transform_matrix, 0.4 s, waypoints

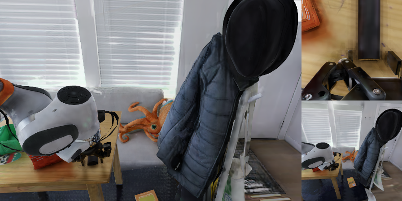R 512 -219 16, 38 11 -92, 29 -96 0, 60. Camera 20 -445 482, 92 3 -40, 5 -100 2
matrix: 0.879 0.293 0.375 0.512 0.270 -0.956 0.113 -0.219 0.392 0.002 -0.920 0.016; gripper: 0.060

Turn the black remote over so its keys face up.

matrix: 0.764 0.294 0.575 0.520 0.231 -0.956 0.182 -0.217 0.603 -0.006 -0.798 0.018; gripper: 0.088
